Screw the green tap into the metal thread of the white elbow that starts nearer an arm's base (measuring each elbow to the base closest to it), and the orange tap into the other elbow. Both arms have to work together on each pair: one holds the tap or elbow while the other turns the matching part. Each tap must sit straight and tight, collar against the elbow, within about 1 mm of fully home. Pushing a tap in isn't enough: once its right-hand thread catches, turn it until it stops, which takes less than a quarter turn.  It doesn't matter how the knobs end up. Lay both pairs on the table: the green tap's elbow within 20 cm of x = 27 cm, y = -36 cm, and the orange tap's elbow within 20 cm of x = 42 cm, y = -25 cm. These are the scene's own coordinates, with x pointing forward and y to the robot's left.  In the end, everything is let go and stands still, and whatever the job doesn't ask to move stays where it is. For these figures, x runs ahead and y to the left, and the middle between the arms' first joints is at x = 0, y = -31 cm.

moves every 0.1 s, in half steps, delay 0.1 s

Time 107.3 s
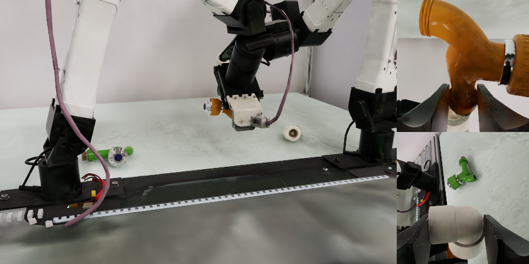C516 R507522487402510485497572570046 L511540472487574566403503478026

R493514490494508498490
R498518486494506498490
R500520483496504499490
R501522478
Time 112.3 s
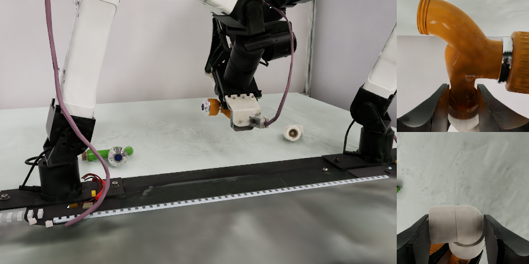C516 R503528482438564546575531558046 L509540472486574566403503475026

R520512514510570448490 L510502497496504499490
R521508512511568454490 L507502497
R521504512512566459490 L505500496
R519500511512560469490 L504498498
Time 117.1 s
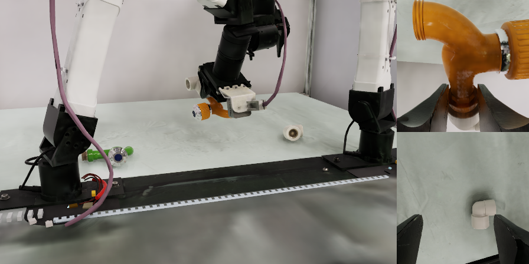C516 R542523505509590542600491498065 L497545479481589542414505450027

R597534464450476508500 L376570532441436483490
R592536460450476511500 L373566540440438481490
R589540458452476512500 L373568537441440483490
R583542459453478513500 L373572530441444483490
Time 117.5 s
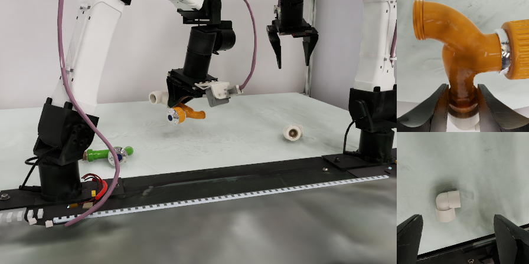C516 R561529505509597522600492496065 L476551490481597513436498424027

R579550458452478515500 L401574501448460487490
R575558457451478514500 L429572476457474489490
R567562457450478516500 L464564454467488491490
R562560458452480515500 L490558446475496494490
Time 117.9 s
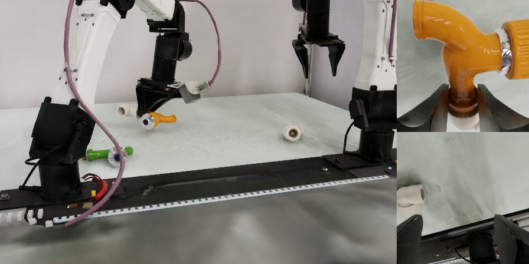C516 R578538504508600504600492495065 L460559495486599495452489413027

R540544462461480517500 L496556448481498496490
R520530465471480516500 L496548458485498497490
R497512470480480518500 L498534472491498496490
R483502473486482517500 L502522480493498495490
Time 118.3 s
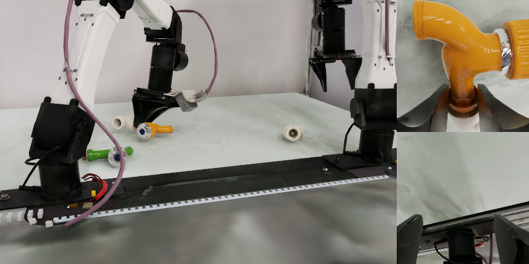C516 R587544502507599492600493496065 L459564489486598489451483414027

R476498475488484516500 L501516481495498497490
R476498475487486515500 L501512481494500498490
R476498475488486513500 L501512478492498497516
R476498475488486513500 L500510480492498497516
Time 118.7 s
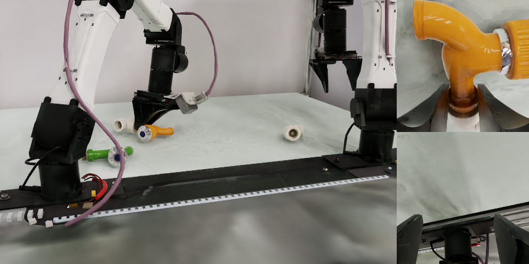C516 R587544502506599491600494498065 L460565490486598489451484414027

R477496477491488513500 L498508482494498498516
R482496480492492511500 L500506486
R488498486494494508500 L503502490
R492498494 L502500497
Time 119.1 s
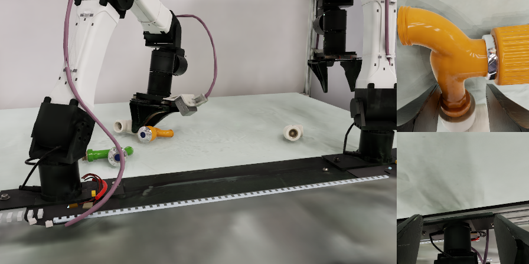C516 R585544499501599487600500503065 L459567487487598487451482415043

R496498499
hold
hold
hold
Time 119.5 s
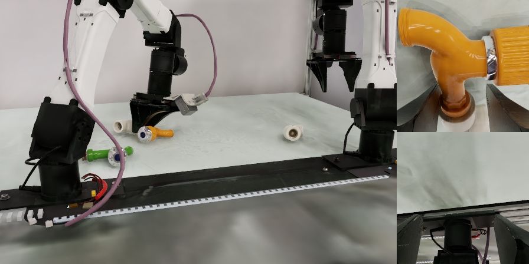C516 R584544499500599486600501504065 L460566487487598486451482415043

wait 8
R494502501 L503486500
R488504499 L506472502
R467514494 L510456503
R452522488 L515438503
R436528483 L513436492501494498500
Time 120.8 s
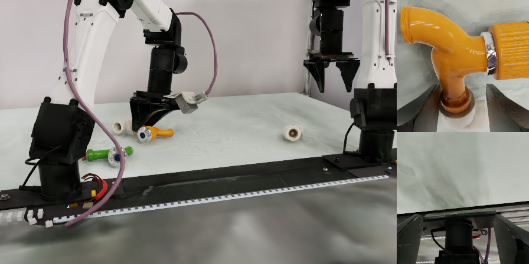C516 R581545498501599485600500506065 L460563488487598486452482414043

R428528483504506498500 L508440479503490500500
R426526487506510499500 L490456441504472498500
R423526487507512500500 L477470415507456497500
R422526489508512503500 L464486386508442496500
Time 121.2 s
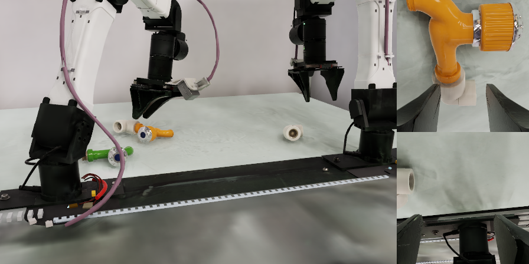C516 R570550494504599484600498509065 L459556481488599487460484410043

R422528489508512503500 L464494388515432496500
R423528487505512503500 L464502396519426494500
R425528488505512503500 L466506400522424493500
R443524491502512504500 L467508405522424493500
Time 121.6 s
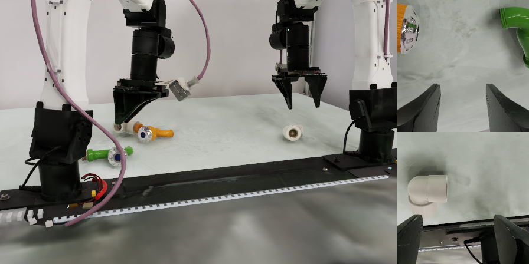C516 R559553492504599487600498509065 L452554460492599490489489401043

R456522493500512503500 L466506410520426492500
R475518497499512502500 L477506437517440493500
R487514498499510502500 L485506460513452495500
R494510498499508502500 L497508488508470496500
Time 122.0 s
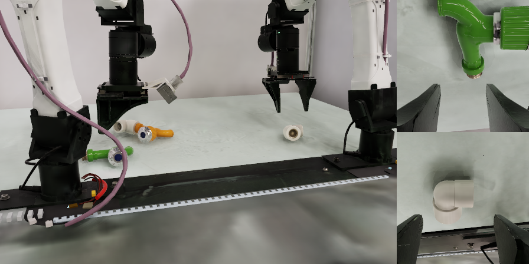C516 R554555491503599488600498506065 L446554446496600497519498402043

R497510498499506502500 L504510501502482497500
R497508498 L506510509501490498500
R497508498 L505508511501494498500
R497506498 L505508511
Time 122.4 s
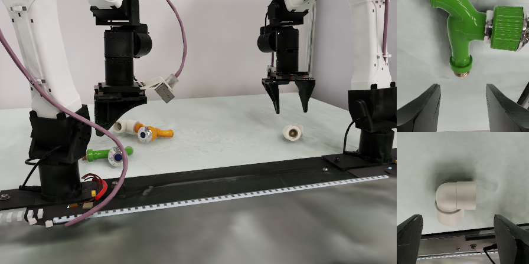C516 R553556491502599488600498505065 L445554445496600498526499403043

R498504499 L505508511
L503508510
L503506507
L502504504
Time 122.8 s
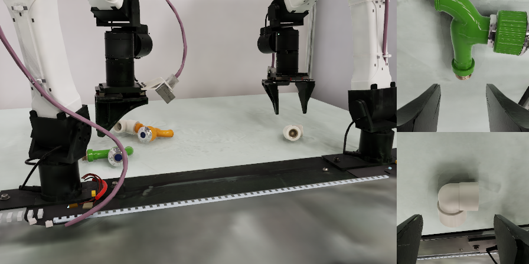C516 R553556491501599488600499503065 L446555446497600498527499404043

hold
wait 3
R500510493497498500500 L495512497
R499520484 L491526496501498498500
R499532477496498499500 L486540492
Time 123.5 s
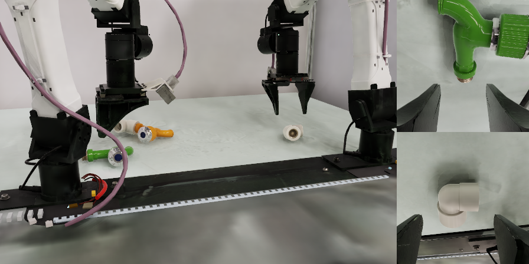C516 R553557490502599486600499503065 L446556446497600498528499404043

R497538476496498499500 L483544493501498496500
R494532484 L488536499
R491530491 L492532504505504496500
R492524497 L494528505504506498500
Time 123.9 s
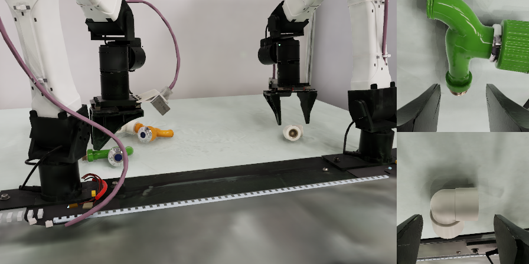C516 R554563486503599483600498504065 L443562444498600497531498405043

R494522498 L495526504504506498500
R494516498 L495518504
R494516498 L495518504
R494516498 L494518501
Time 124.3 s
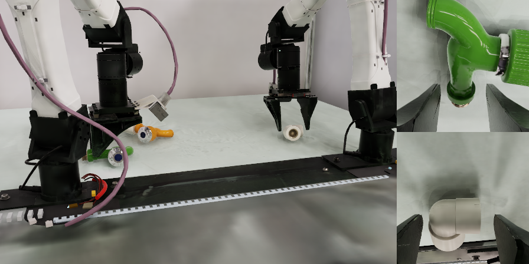C516 R554566485502599484600498504065 L443565444499600499531499405043

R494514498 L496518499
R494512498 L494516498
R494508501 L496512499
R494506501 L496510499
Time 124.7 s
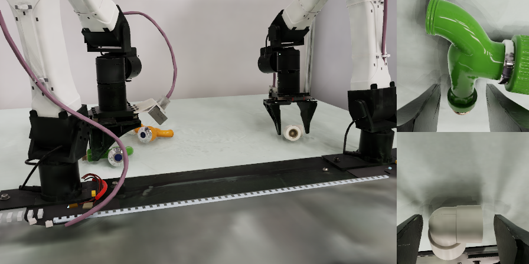C516 R554568485502599484600498504065 L442567444499600499531499405043

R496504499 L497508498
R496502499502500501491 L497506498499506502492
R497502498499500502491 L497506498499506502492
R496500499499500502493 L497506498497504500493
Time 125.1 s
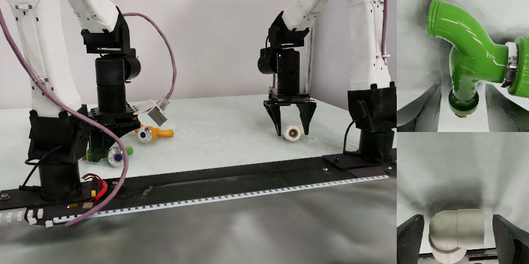C516 R554569485502599484600499504057 L442568444499600499530500405035

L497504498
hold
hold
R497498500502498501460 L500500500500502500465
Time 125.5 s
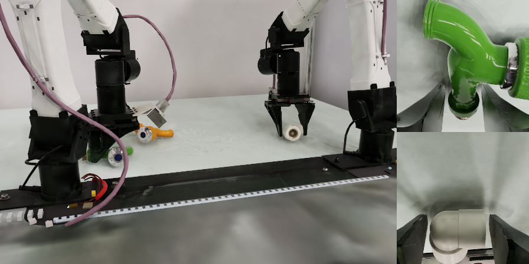C516 R553569484502599484600499504057 L442568444499600498529499404035

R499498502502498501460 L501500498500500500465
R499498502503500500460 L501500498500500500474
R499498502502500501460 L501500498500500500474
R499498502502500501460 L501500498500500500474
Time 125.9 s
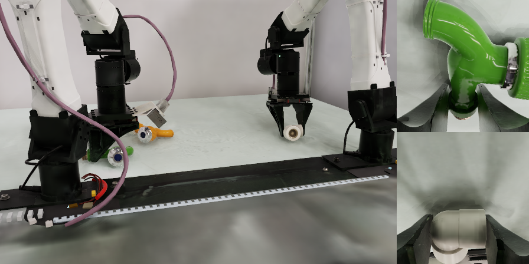C516 R553569484502599484600499504045 L442568444499600499529499404026

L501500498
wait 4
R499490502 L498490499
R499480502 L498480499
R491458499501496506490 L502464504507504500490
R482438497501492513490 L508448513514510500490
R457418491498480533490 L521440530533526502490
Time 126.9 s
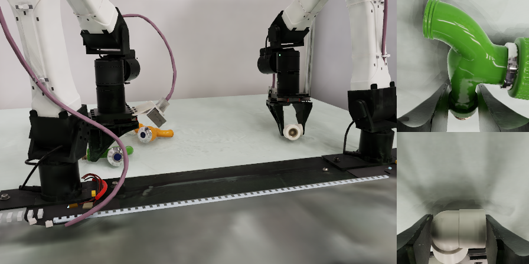C516 R552566484500599484600501504045 L442567444500600500528500404026

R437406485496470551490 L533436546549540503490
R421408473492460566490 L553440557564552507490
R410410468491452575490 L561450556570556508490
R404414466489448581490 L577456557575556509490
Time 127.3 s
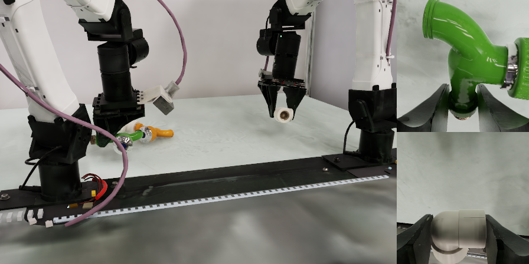C516 R543555483478596483595525517045 L449560447503597524505523403026

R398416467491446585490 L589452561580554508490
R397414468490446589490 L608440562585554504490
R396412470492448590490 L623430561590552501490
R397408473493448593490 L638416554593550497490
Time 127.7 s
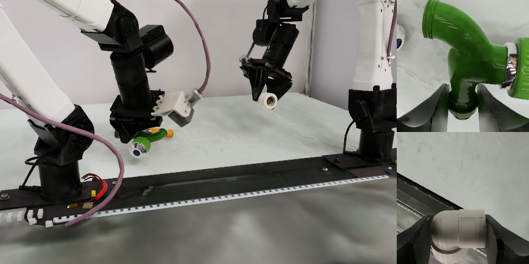C516 R529545479450582472574558536045 L463558450513586549472551419026

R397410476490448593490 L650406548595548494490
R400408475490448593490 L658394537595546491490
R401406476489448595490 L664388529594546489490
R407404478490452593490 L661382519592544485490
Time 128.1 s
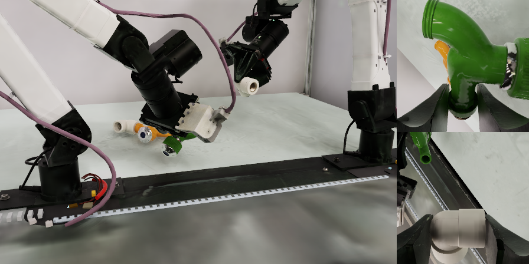C516 R515535477432557455536580547045 L485552451532565569448572455026

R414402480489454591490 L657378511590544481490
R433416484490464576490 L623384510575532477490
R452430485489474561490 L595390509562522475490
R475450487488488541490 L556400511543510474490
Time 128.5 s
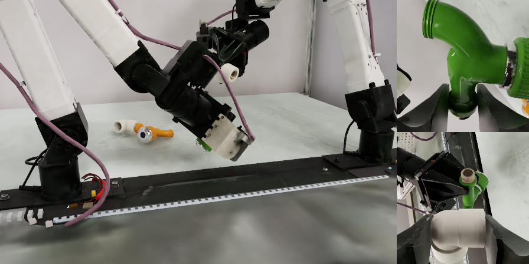C516 R504526475429533438497587549045 L504546450550544575440580493026

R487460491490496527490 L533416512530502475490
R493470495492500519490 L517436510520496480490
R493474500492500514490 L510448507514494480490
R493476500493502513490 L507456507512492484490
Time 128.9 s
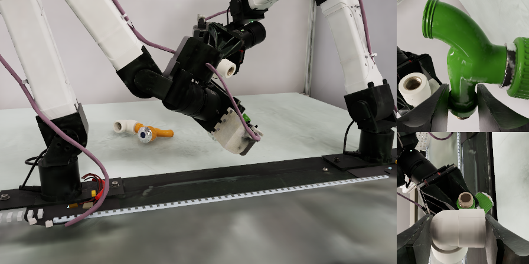C516 R503524474429527435490587548045 L507541451554535576443582502026

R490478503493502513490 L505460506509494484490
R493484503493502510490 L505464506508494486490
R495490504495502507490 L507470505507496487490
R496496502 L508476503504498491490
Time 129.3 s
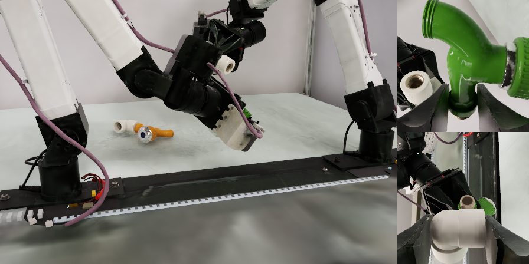C516 R502521474427522435485588546045 L507538451553531579446584504026

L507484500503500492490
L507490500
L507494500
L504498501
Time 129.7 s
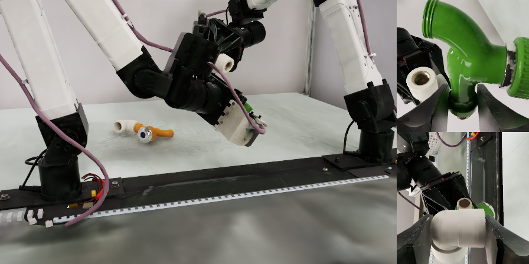C516 R502521474427520435485588545045 L508536452554528580449586505026

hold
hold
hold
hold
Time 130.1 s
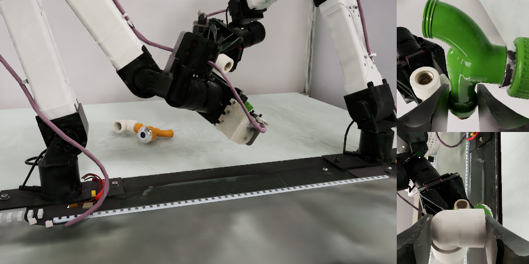C516 R502521474427521435485588545045 L508536452554527580450586505026

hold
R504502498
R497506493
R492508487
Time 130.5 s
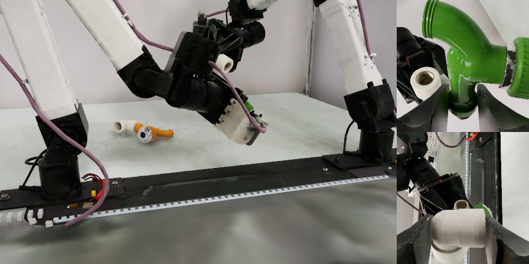C516 R502521474427521435485588545045 L508536452554527579450586505026

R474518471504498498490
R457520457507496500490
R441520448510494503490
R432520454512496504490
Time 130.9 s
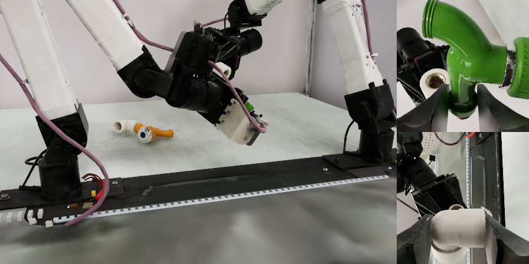C516 R498526466429522433488590542045 L508536452555528579450586505026

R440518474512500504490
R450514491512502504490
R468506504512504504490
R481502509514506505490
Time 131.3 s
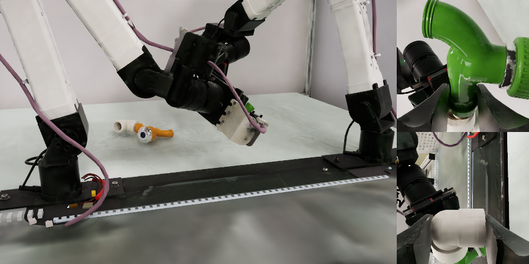C516 R492529461430521431487590542045 L508536451555528579450586505026

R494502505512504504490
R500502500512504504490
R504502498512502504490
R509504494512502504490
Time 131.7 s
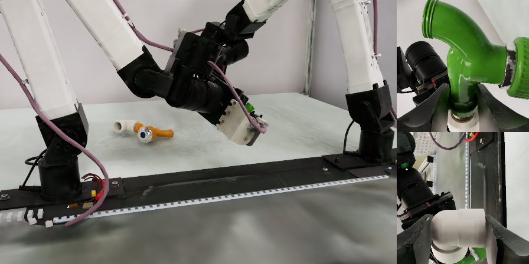C516 R492530461430521432487590542045 L508536451555528579450586505026

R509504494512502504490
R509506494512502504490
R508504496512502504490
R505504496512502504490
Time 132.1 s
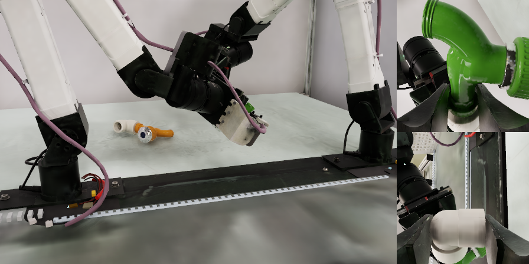C516 R494531459429521432486589543045 L508536451555528579449586505026

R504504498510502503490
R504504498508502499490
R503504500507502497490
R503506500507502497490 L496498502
